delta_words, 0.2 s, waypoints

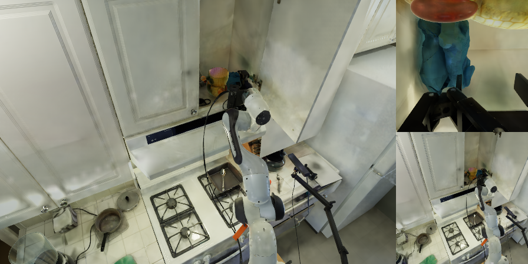R 222 566 1062, -18 -5 98, 1 -100 -5, 67. Camera 1437, 0 67 74, 100 0 0

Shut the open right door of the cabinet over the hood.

R tipaway 0 close 1
